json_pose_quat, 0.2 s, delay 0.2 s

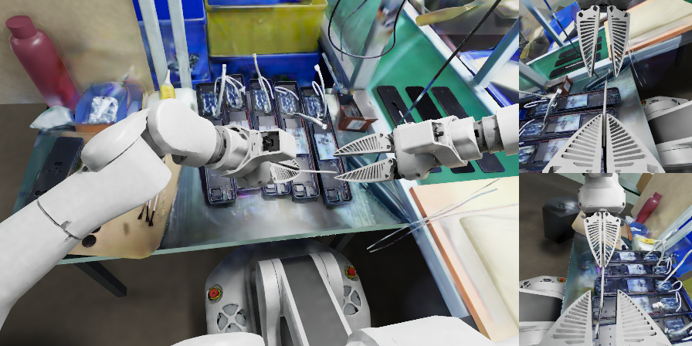R 371 -60 192, 34 64 -69, 92 -9 38, 40. L 388 36 168, 21 -70 -69, -92 9 -37, 4. Camera 35 212 706, 54 -16 -82, -17 -98 7
{"right": {"position": [0.371, -0.060, 0.192], "rotation": [0.105, -0.631, -0.668, -0.380], "gripper": 0.040}, "left": {"position": [0.388, 0.036, 0.168], "rotation": [0.143, 0.564, -0.725, 0.369], "gripper": 0.004}}

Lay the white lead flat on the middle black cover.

{"right": {"position": [0.379, -0.044, 0.169], "gripper": 0.041}, "left": {"rotation": [0.142, 0.565, -0.725, 0.369], "gripper": 0.000}}
